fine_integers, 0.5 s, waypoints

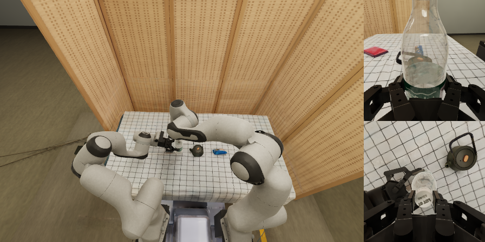R 458 137 231, 0 -1 -100, -40 -91 0, 29. L 457 138 102, -3 -97 -25, -100 3 0, 57. Camera -127 75 1153, 62 4 -79, 7 -100 0
45844,13704,23143,30688,-6492,67,2863,45750,13836,10183,13669,-14154,10557,5697

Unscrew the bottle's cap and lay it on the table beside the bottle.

45896,13730,23471,31088,4319,-24,6,45797,13855,10145,13694,-14153,10556,1729
